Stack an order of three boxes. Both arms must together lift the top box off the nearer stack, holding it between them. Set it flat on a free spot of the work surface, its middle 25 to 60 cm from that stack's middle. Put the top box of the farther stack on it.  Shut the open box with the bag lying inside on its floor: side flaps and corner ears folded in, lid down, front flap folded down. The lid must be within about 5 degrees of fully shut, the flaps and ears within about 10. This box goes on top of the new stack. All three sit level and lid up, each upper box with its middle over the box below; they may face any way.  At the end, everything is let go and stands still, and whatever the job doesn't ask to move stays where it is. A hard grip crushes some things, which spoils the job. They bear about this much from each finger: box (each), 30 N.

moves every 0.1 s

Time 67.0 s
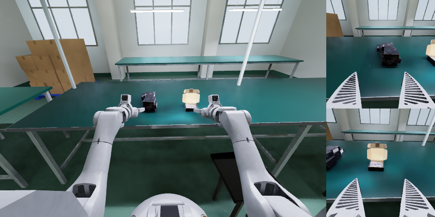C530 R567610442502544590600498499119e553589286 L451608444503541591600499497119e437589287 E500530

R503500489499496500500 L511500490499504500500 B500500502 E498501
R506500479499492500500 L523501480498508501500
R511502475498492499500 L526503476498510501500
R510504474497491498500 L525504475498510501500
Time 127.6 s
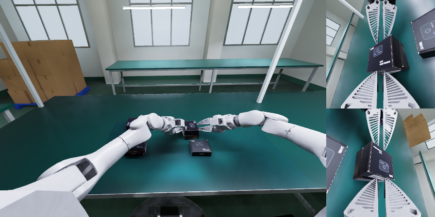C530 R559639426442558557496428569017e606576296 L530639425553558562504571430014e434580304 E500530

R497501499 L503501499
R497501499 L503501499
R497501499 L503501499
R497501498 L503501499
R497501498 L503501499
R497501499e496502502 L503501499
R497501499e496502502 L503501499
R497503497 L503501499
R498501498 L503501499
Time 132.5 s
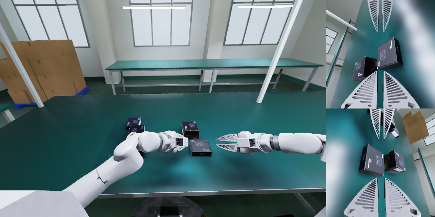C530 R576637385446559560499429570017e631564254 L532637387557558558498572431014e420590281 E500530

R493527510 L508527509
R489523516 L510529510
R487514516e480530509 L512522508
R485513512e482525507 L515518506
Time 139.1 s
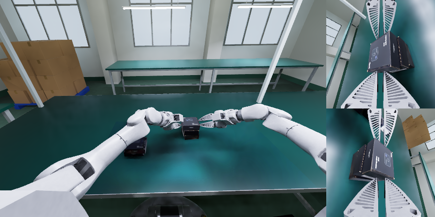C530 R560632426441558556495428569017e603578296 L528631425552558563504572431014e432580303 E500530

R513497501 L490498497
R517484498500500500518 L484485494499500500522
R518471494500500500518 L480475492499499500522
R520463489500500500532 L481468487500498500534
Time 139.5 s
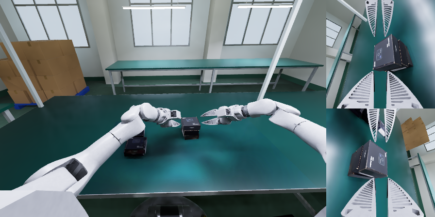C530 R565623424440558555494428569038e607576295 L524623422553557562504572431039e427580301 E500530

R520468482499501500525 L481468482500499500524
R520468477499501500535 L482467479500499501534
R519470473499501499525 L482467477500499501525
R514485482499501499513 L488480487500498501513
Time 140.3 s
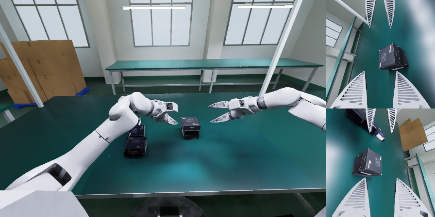C530 R572609416440558556494428569078e618572286 L519608413553557562504572431079e420580297 E500530

R503501499 L494503502
R502501500 L496502501
L498501501
hold
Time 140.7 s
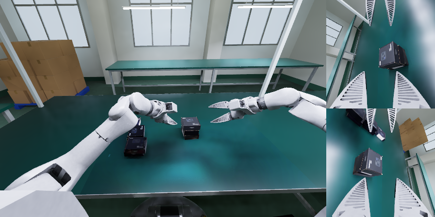C530 R572609415440558555494428569078e618572286 L518609413552558563504572431079e420580297 E500530

hold
hold
hold
hold
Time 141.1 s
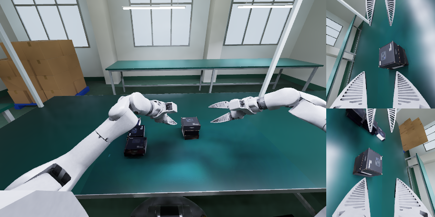C530 R572609415440558555495428569078e618572286 L518609413552558563504572431079e420580297 E500530

hold
hold
hold
hold
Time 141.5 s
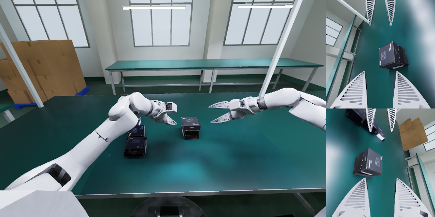C530 R572609415441558555495428569078e618572286 L518609413552558563504572431079e420580297 E500530

hold
hold
hold
hold
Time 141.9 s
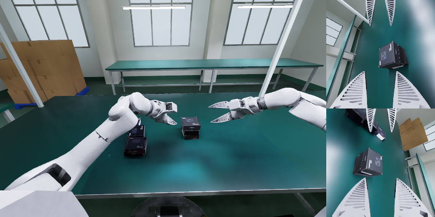C530 R572609415441558555495428569078e618572286 L518609413552558563504572431079e420580297 E500530

done
